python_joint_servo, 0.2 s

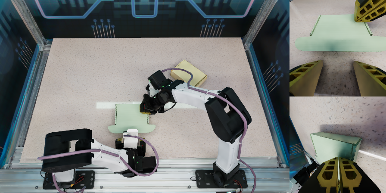R joints 37 109 69 -28 -28 41, 284 9 53, -2 58 -82, 2 -82 -58, 0. L joints -84 101 40 -24 -55 -82, 161 61 21, 82 3 -57, 2 -100 -3, 71. Camera -163 7 951, 50 -1 -86, -1 -100 0
right.servo_j([0.647, 1.896, 1.207, -0.491, -0.482, 0.724])
right.gripper.move(0.000)
left.servo_j([-1.470, 1.769, 0.700, -0.412, -0.954, -1.426])
left.gripper.move(0.071)

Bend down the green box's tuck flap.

right.servo_j([0.651, 1.898, 1.212, -0.512, -0.467, 0.732])
left.servo_j([-1.394, 1.757, 0.688, -0.294, -0.936, -1.312])
left.gripper.move(0.070)
